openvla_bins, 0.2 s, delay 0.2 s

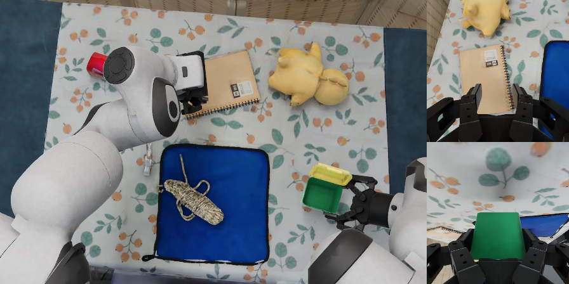R 286 139 1271, -74 -10 66, -31 93 -20, 64. L -30 -125 1239, 42 3 90, 10 99 -8, 43. Camera 1356, 0 -23 -97

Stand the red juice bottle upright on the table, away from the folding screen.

134 139 135 128 125 119 73 113 123 133 128 113 139 153
